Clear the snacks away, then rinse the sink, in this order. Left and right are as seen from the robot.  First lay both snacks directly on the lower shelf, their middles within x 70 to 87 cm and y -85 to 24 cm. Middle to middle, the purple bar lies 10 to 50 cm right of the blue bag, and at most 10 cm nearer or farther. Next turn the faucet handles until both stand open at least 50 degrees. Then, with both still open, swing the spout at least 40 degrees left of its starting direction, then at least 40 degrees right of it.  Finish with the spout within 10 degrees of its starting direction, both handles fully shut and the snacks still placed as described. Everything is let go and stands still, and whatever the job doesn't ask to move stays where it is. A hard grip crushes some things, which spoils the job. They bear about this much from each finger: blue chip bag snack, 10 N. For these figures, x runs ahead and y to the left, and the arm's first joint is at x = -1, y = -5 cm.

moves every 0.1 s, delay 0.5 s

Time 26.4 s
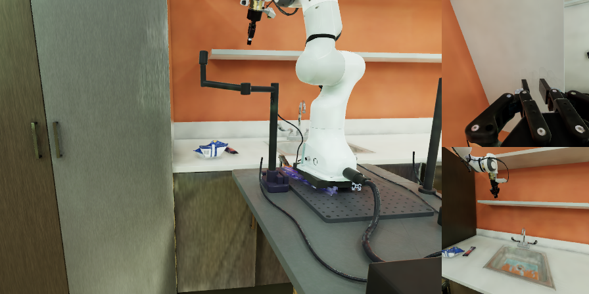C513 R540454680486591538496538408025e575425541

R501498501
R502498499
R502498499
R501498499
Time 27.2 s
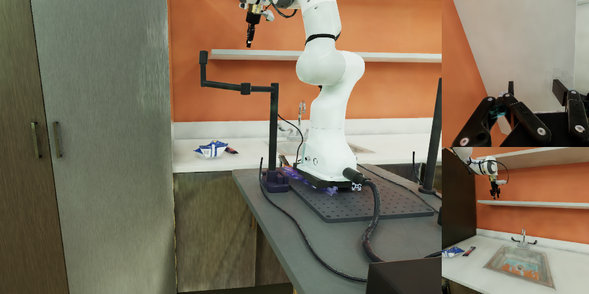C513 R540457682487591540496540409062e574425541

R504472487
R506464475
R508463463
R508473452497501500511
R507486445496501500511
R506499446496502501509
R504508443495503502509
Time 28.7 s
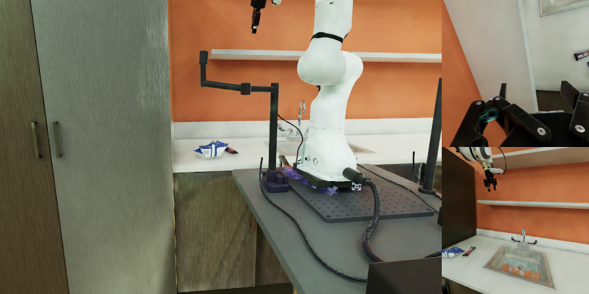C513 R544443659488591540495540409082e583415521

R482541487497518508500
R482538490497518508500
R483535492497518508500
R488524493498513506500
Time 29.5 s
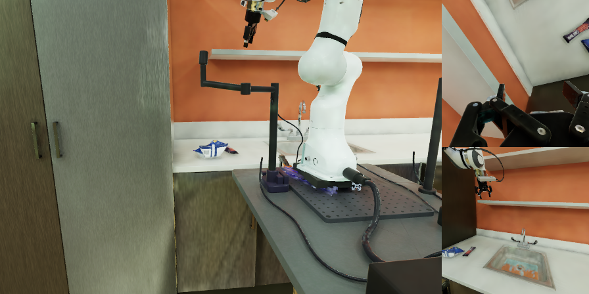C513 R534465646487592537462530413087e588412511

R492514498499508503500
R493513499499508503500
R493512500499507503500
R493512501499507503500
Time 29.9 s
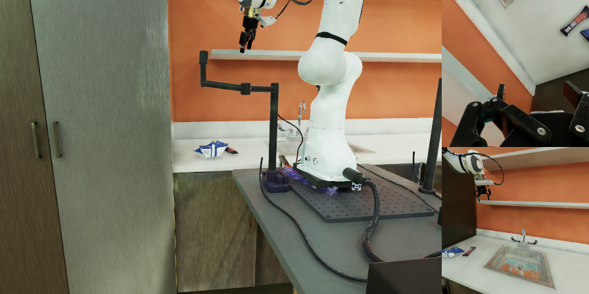C513 R532470645486592537454527415087e588412511

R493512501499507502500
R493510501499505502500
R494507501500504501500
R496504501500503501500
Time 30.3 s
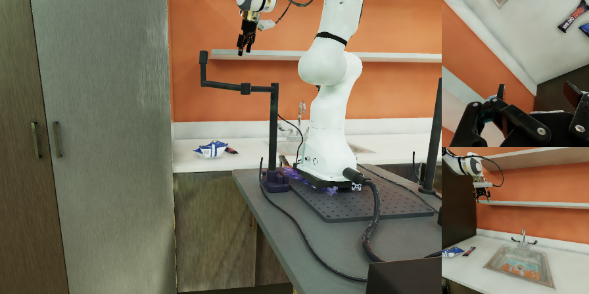C513 R530474645486592537448525418087e588412511

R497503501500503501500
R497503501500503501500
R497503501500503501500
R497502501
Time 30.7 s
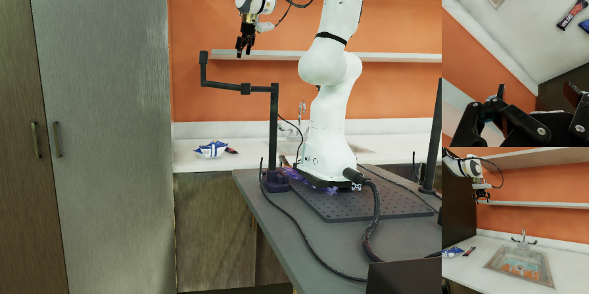C513 R529476644486592537445524420087e587413511

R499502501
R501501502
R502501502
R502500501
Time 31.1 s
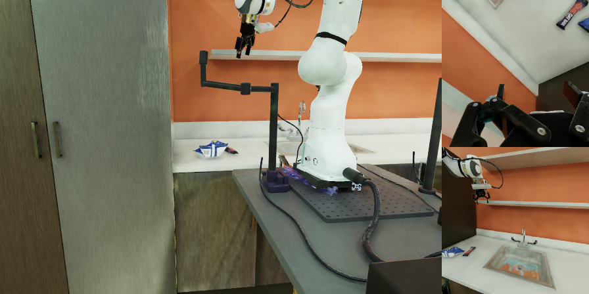C513 R529477644486592537444523421087e587413511

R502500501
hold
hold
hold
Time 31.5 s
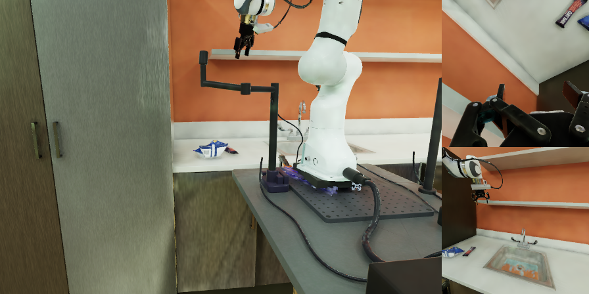C513 R528477644486592537443523421087e587413511

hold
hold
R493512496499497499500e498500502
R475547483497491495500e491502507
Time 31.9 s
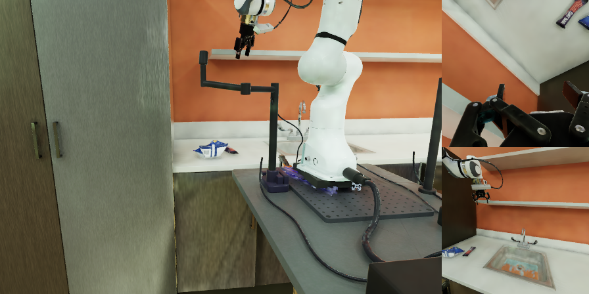C513 R529477645486592537443523421087e587413511

R453595461493483491500e481504514
R458586465494484492500e483503513
R452618444491478489500e476506518
R456639419489472487500e471508520
R469608432491477490500e478506514
R474618411490473489500e474508514
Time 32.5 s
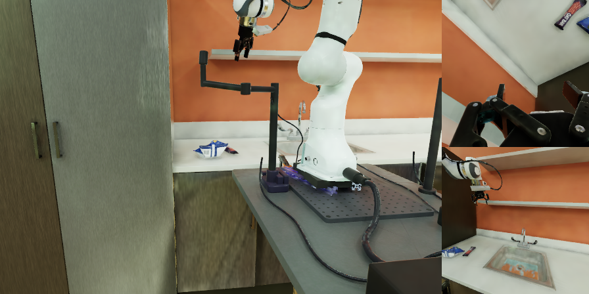C513 R523486641487593534448523418087e585413513

R486614400489471489500e473509512
R494582422492478492500e481506506
R500574423492479493500e481506505
R505549445495484495500e487504503
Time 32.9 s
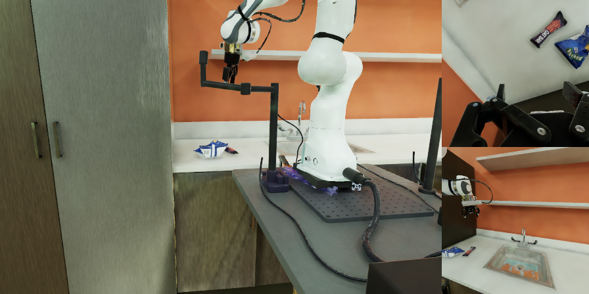C513 R508525621492597521469518406087e577415518

R506528466497489497500e493502500
R504512484499493499500
R502501496500496500500
R501497501500497500500
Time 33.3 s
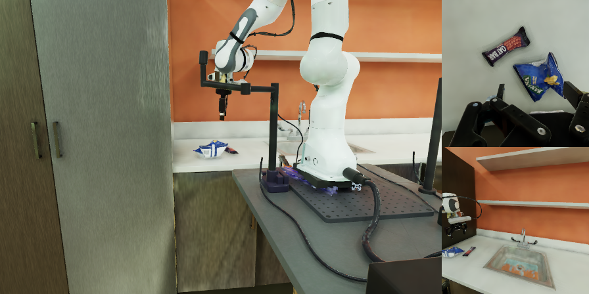C513 R504555594498600510493510401087e570417522

R501497501
R502497501
R501497501
R501497501
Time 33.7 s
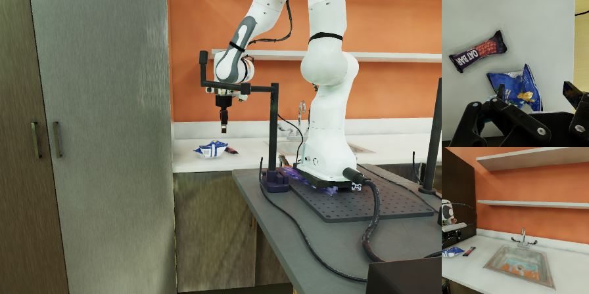C513 R505563586500600507501507400087e567419523

R500497500
R500497499
R500497499
R500498498
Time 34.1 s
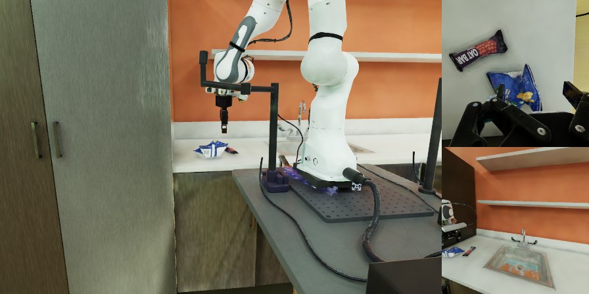C513 R505563586500600507502507400087e567419523

R501499498
R501500498
R502501498
R502501498
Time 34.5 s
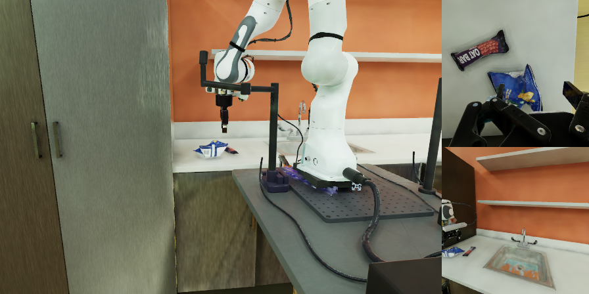C513 R505562586500600507503507400087e567418522

R502501498
R502500498
hold
hold
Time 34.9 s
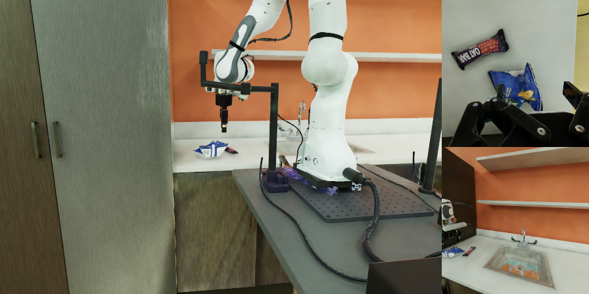C513 R505562586499600507503507400087e567418522

hold
hold
R497512501500501500475
R495525502500501500475
R494535503500502500477
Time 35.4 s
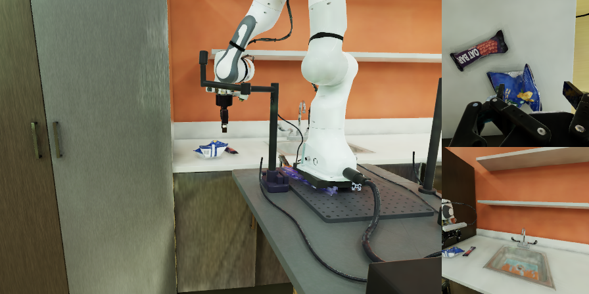C513 R505562586500600507503507400087e567418522

R492541505501502501488
R490538508
R490534509502502501500
R490528510502502501500
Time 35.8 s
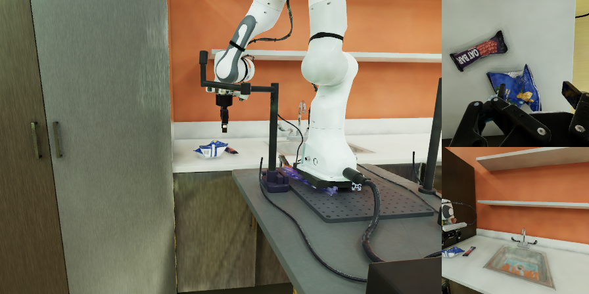C513 R506562585501600506503506400074e566419523

R489524511502502501500
R489521511502502501500
R490520511502502501500
R490516510503502501500
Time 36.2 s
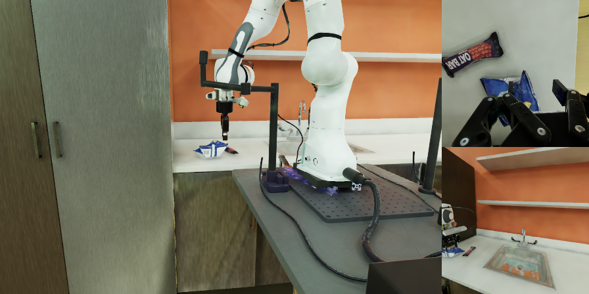C513 R506571584501600505503505400062e563421527

R490516510503502502500
R491517509503502502500
R491518509502502501500
R492516509502502501500
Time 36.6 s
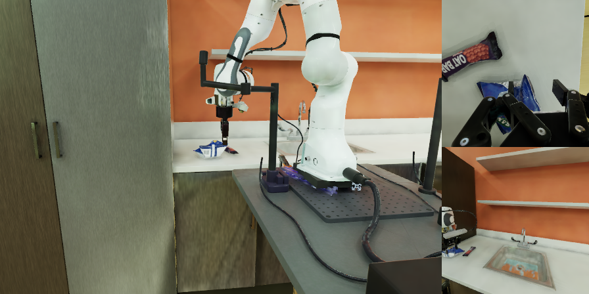C513 R506575585502600505503504400062e560424529

R491513509502502501500
R491511509503502502500
R491509509503502502500
R492509508503502501500
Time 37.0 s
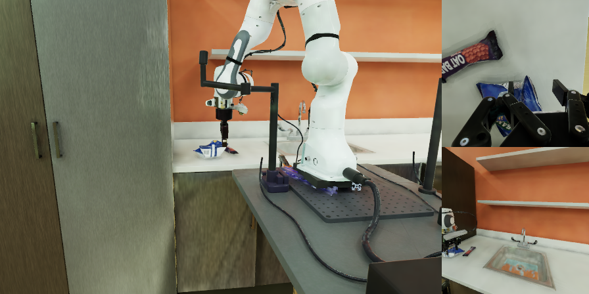C513 R506578585501600505503505400062e558425531

R492509508502502501500
R493508506
R495507505
R497504503
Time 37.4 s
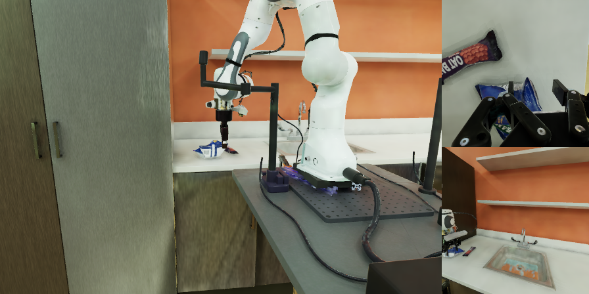C513 R505579585501600505503505400062e557426532

R499501502
hold
R501497500
R501497499
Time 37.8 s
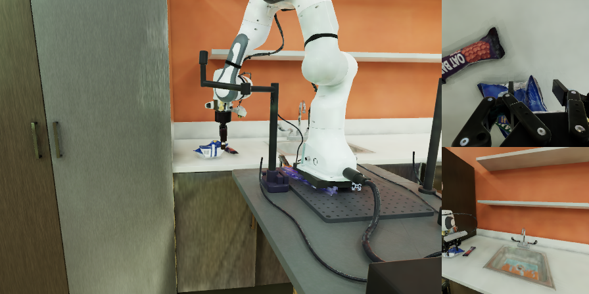C513 R504581587500600506501506400062e556427533

R502498499
R502498499
R502498499
R502498499
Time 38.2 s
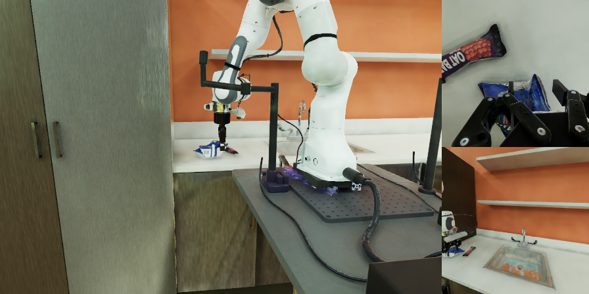C513 R503582588500600507501507400062e555428534

R502498499
R502498499
R502498499500500500461
R502498499500500500460
R502498499500500500462
R502499498500500500473
R502499498500500500484
R502500498500500500494
R502500499
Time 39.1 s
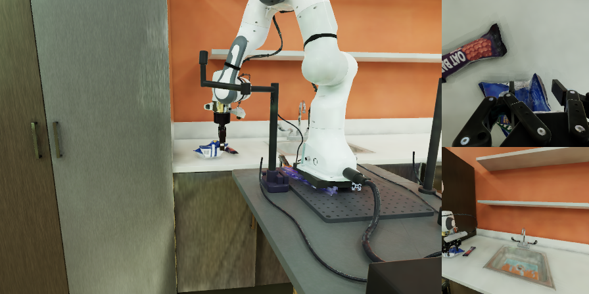C513 R503581588500600507501507400049e555428534

hold
hold
hold
hold
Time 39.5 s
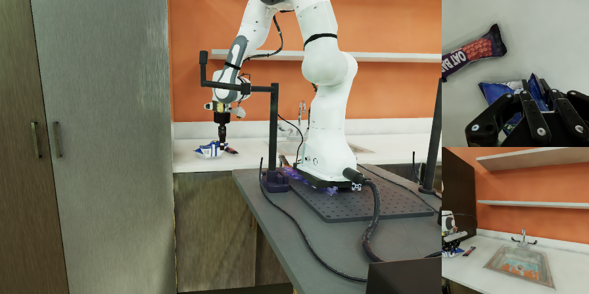C513 R503581588500600507501507400023e555428533

hold
hold
R499494500
R499489501
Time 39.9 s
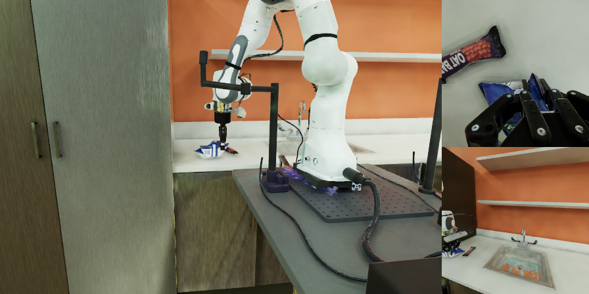C513 R504581587500600507501507400023e556427533

R499478500
R500470499
R502464497
R503460496
R503470495
R503481494
R503492493
R502499493497499498500
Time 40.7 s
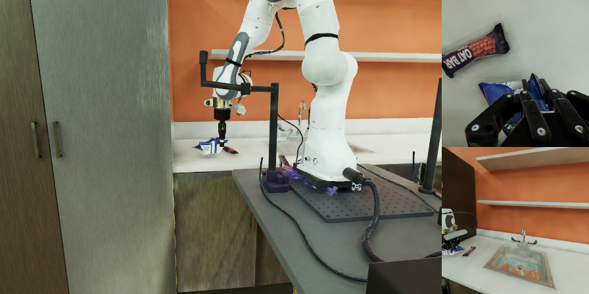C513 R503575589499600508501508400023e559425530

R501502493497499498500
R500501495497499499500
R498500496
R498500498
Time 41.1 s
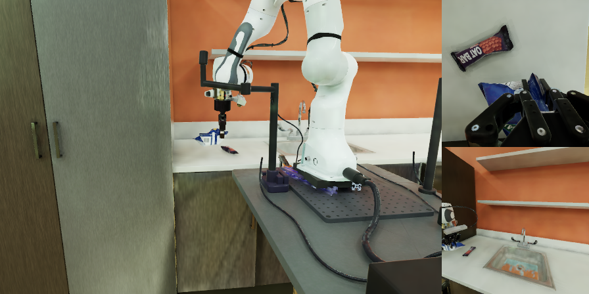C513 R503567589499600509500509400023e563421526

R498499500
R498499501
R498499502
R498499502
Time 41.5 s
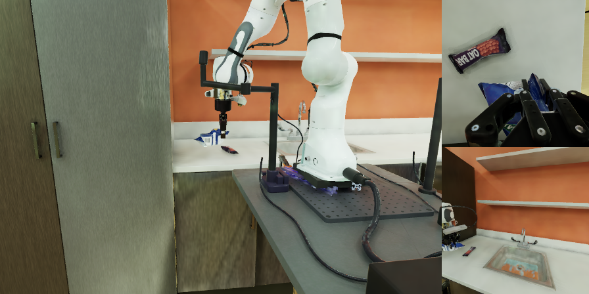C513 R504567588500600508501508400023e563421526

hold
hold
hold
hold
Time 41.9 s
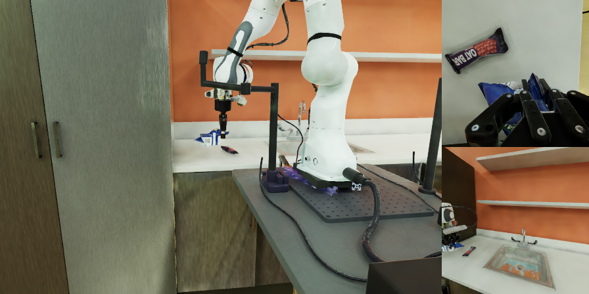C513 R504567587500600507501507400023e564421526

hold
R503494503
R505487507501500500500
R510474513503500501500
R514462517504500501500
R521448523505500501500
R527437528506500502500
R531430530506500502500
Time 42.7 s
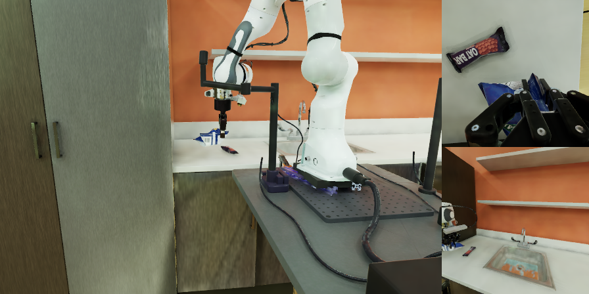C513 R504566588500600507501507400023e565420525

R532427531507500502500
R531427529507500502500
R529428528507500502500
R528429528506500502500
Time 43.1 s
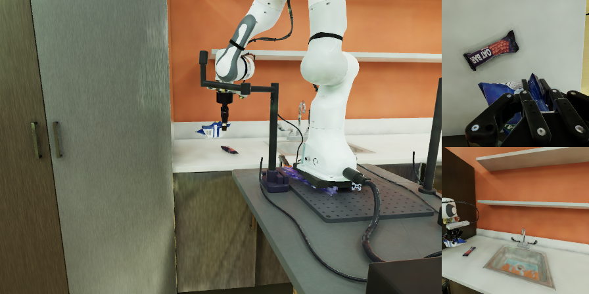C513 R506557593499600509501509400023e569418522

R527430529506500501500
R526430530506500501500
R524430530507500501500
R523430530507500501500
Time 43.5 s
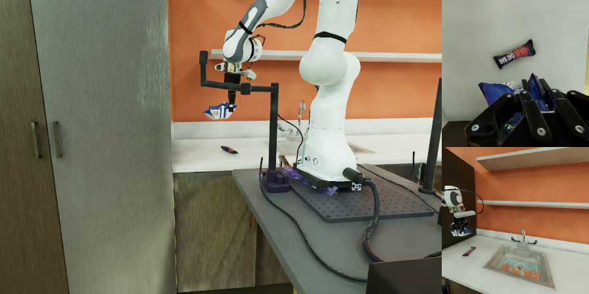C513 R515533604496599516500516401023e582413512

R523431530507501501500
R523430531507501501500
R523430532507501501500
R522430532506500501500
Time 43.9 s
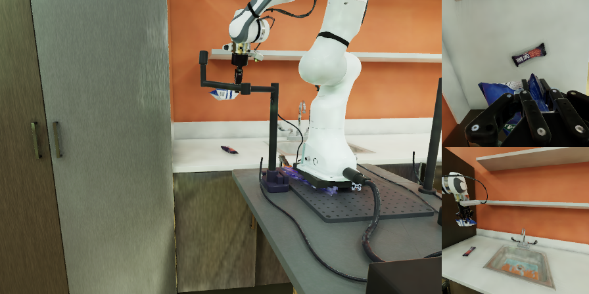C513 R522514611494598521499521402023e589412504

R521430532506500501500
R520430533506501501500
R519430533506501501500
R518433536506501501500
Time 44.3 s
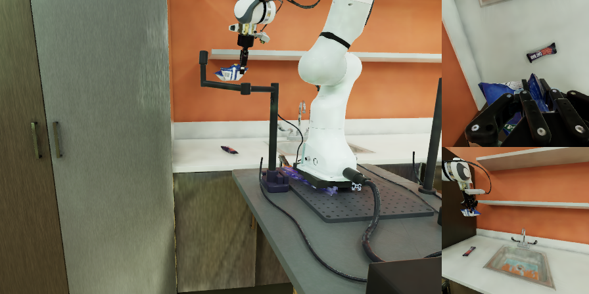C513 R528489620490596528498527404023e594412499

R517436540505501501500
R513446551504501501500
R510456561503501501500
R505474568
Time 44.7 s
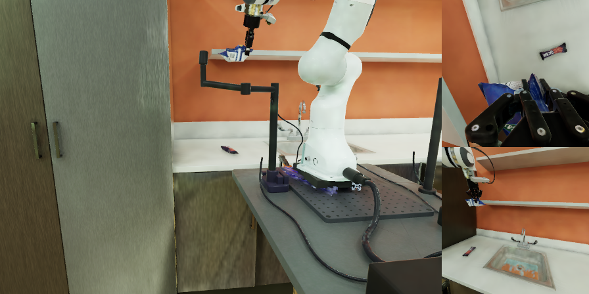C513 R534470626489594533497533406023e596412498

R501488571
R498497565
R497503564501502498500
R496505563
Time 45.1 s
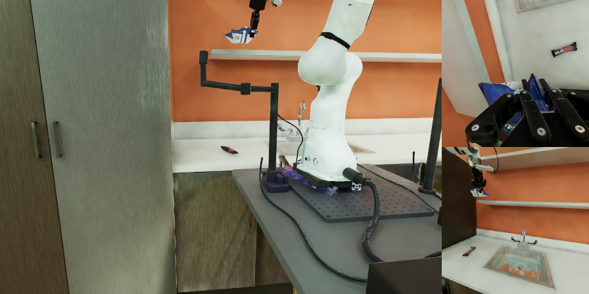C513 R539449634486591538497538408023e595412500

R497506556
R498507557
R498507559
R499506554
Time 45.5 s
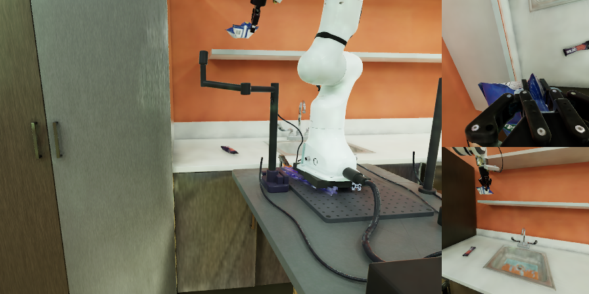C513 R541443650485591539496539408023e587413513

R499510557
R498514558
R498512548
R498520538
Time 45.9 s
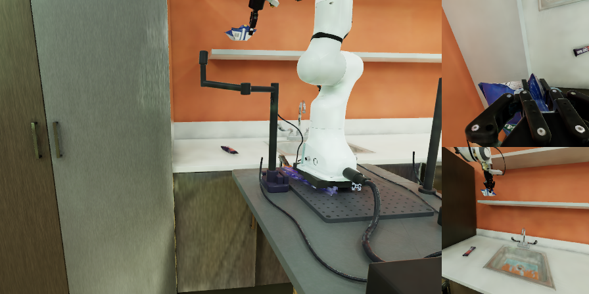C513 R540445663485591539496539408023e581417525

R498526527
R498526519
R498523515
R499517514503501499500
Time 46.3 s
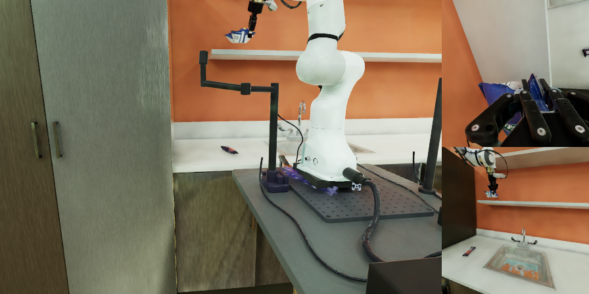C513 R540447674485591539496539408023e577421535

R500512512503501499500
R500509510503501499500
R500507510503501500500
R500507510503501500539
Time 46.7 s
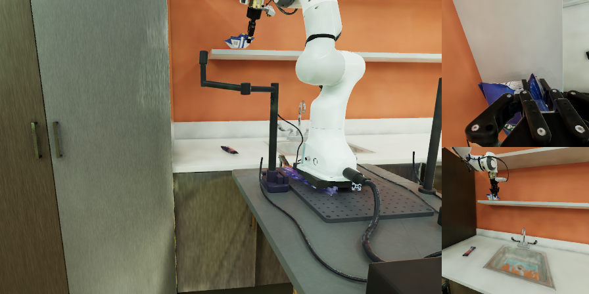C513 R540453679487592538496537407023e575425541

R500507510503501500539
R500507509503501500537
R499506506502501499527
R499503503501500499517
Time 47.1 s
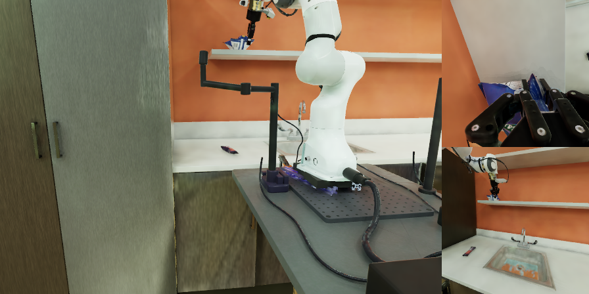C513 R540455679487592537497537407023e575425542

R498501500500500499507
hold
hold
hold
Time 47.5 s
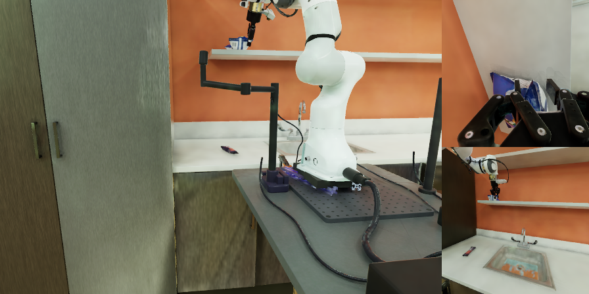C513 R540456682487591540496539408049e574425542

hold
hold
hold
hold
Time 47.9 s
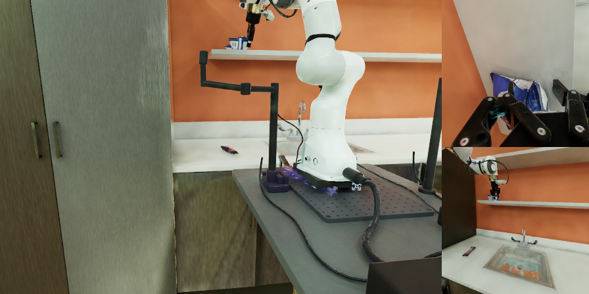C513 R540457682487591540496540408062e574425542

R502486494
R504473488
R506464476
R509461464
R510471453499501499512
R510482445498501499512
R509495445497502500510
R507505442497503501508
